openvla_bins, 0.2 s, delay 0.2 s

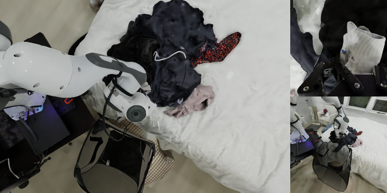R -41 -43 946, -3 -30 95, -13 -94 -30, 54. Camera 1136, 0 -3 -100

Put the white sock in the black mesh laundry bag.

128 128 128 128 128 128 42
